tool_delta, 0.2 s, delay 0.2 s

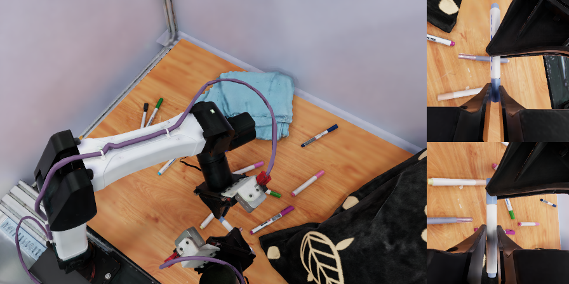R 38 638 78, -13 52 84, 56 -66 50, 12. L 13 632 120, 29 65 -70, -69 -36 -63, 11. Camera 772, -1 90 43, 100 1 0

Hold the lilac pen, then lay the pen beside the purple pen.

R482514474501499499488 L477502475501502500489
